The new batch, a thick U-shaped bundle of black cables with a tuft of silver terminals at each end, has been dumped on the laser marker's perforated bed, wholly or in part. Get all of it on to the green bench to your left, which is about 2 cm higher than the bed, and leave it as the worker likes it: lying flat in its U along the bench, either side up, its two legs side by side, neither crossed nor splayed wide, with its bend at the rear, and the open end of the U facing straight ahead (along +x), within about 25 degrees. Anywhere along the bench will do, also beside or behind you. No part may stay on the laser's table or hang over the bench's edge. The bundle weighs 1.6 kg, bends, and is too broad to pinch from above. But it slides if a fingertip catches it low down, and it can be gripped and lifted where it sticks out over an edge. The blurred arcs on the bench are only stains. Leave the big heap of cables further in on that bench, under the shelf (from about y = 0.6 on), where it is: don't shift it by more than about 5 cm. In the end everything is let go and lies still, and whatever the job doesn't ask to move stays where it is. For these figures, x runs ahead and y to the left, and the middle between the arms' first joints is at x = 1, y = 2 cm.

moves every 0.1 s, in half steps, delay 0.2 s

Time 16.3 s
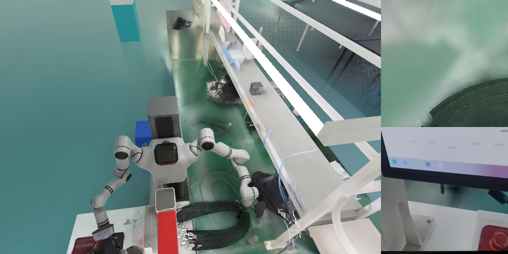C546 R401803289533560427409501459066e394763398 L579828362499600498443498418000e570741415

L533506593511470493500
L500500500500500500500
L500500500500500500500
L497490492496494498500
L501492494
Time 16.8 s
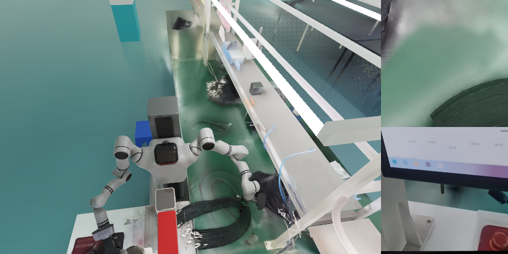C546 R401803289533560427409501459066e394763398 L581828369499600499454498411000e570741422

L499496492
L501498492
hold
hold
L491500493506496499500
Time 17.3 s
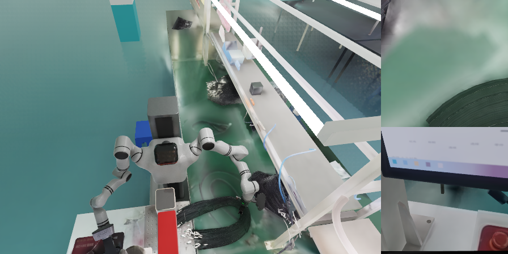C546 R401803289533560427409501459066e394763398 L581827367500600497456498410000e569741421

L481500490513490495500
L474500483513488493500
L476502485513484491500
L485502490505454493500
L493502493497424494500
L496502502497412494500
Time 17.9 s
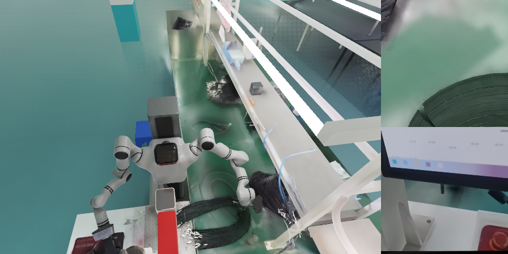C546 R401803289533560427409501459066e394763398 L577827365505600507472508404000e568743412

L494504501497410496500
L494502499497410496500
L494502499497410494500
L494502499497414494500
L492502497497416494500
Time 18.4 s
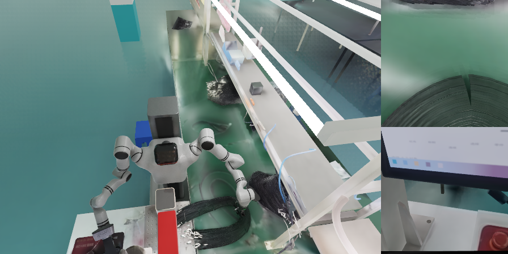C546 R401803289533560427409501459066e394763398 L577827365505600508553504415000e562749410

L496506500498452498500e471520488
L496512502498490500500e482512498
L501510508
L507508513
L510504517
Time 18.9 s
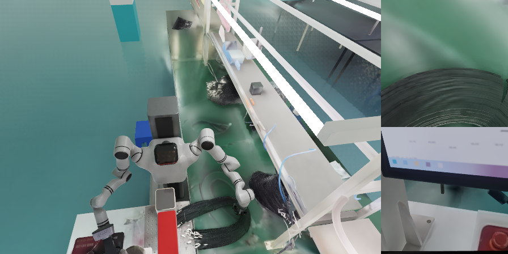C546 R401803289533560427409501459066e394763398 L577828365505600508585500448000e556753408

L514502522500498500500
L516500532500494500500
L522498539500494500500
L526498551502492500500
L529498562504490498500
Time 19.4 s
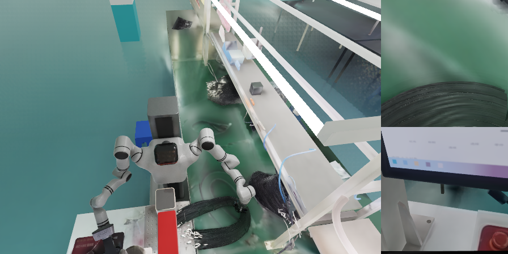C546 R401803289533560427409501459066e394763398 L579828369504600506586500449000e557753413

L528500568506490497500
L526500572506488497500
L522500571506486497500
L520502571508484497500
L516502568508484497500
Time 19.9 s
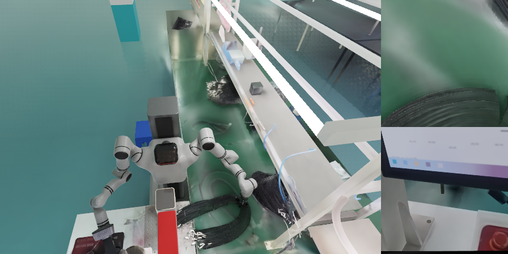C546 R401803289533560427409501459066e394763398 L582827378502600504589500454000e557753421

L516502570508486497500
L513502574511486495500
L513504576511486495500e480506530
L513504578510488497500
L512504582512488497500
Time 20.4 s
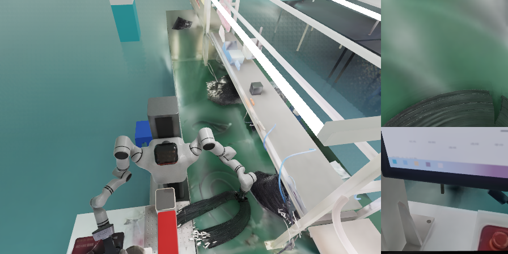C546 R401803289533560427409501459066e394763398 L582827386501600503592500462000e555753428

L512504586513486495500
L508504584512488497500
L500506581512488499500
L500500500500500500500
L500500500
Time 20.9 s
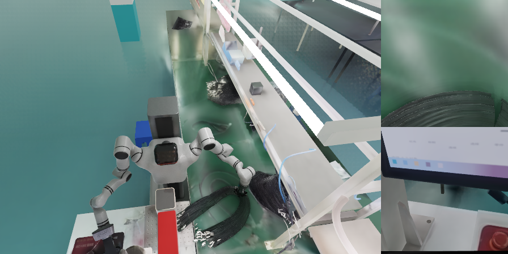C546 R401803289533560427409501459066e394763398 L583827394503600503594498467000e551754433

L499498494
L500500504
hold
hold
hold
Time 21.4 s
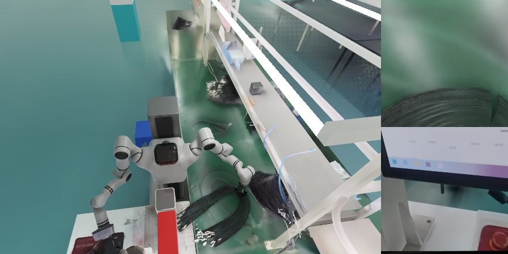C546 R401803289533560427409501459066e394763398 L583826395503600503594498467000e551754434

L494500499
L491500495502500502500
L489502493
L489502489
L487502488
L487500488
L487502488
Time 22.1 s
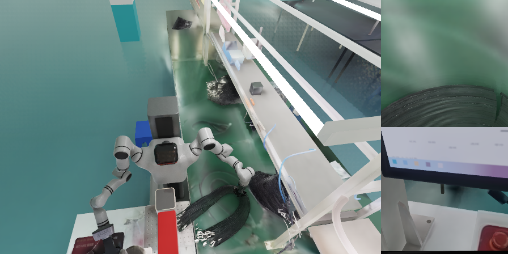C546 R401803289533560427409501459066e394763398 L582827394502600504595500467000e551754433

L490506487
L491506489
L495506493
L497508496
L497508496
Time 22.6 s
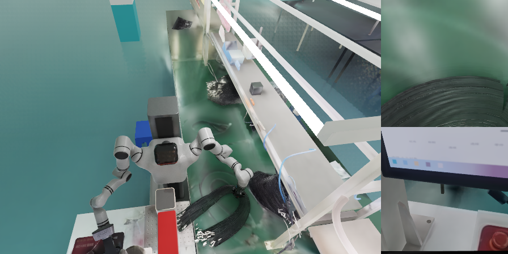C546 R401803289533560427409501459066e394763398 L579827393502600504594500467000e550755432

L498508496
L498508498
L498506498
L498506498
L500508498
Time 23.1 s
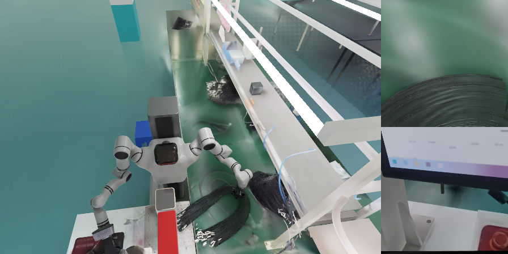C546 R401803289533560427409501459066e394763398 L579829392502600504594499467000e549755432

L498508498
L500500500
hold
L500498500
hold
L503500508
L506502517498502502500
L513504530
L516504538500498500500
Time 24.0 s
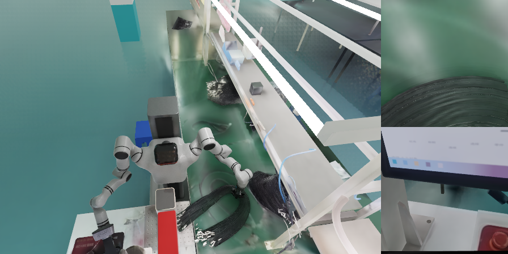C546 R401803289533560427409501459066e394763398 L579829393501600504594500466000e549755433

L516504550502494500500
L520502567506492499500
L517502575508490499500
L518502585508490497500e484492536
L515502590508488497500
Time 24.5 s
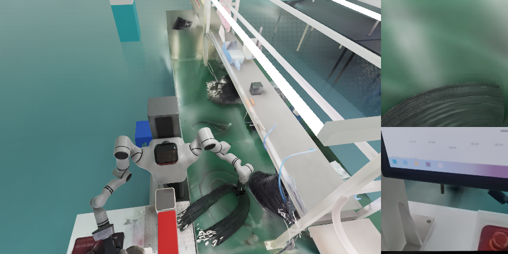C546 R401803289533560427409501459066e394763398 L581829398500600499594500467000e548754439

L510504570506490499500
L504506555504492500500
L501506559504490500500
L498500566506490499500
L500502587508488499500e470492535
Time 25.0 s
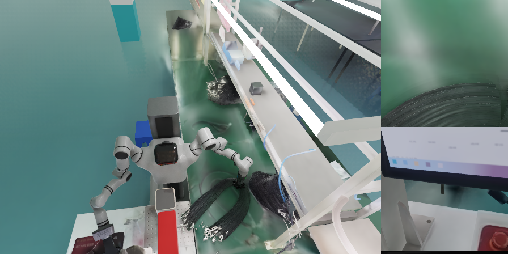C546 R401803289533560427409501459066e394763398 L583829410501600500596499472000e544752445

L496504588510486501500
L494502568508490501500
L494498566506490501500
L491494573508490501500
L492496570508490501500
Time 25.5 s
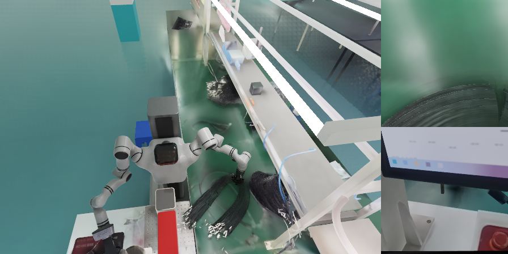C546 R401803289533560427409501459066e394763398 L583829420501600499598499478000e539751451

L493498562506490501500
L493502558506490501500
L493502562506490501500
L493500562506492501500
L491498561508492501500
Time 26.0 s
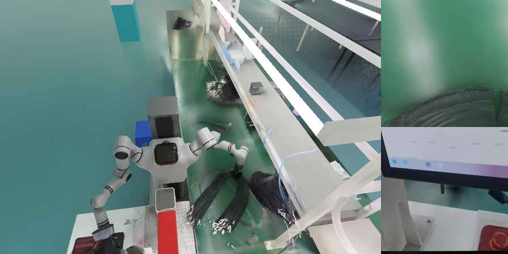C546 R401803289533560427409501459066e394763398 L581828430501600500599499484000e535748456

L492498551508492501500
L496500536506494501500
L496502530504496500500
L496502532504496500500
L494502537506494501500
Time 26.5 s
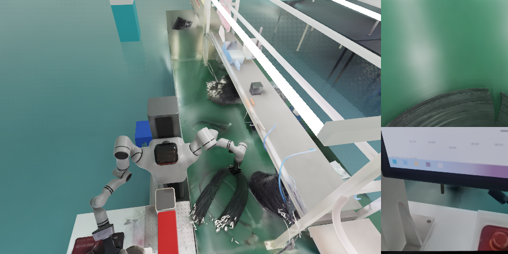C546 R401803289533560427409501459066e394763398 L580827437501600501599499488000e532747459

L493502539506494501500
L494500537506494501500e496486516
L494500534506496503500e498486514
L496500530506498503500
L497500526506498501500
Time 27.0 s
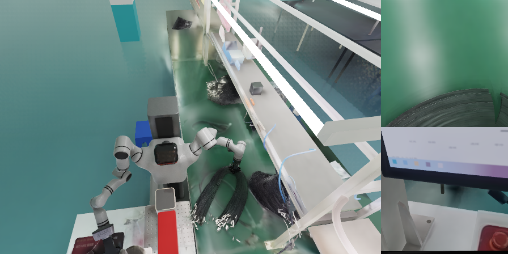C546 R401803289533560427409501459066e394763398 L580827440501600500600499490000e530746460

L497500524506498501500
L497500524506498501500
L500500500500500500500
hold
hold
hold
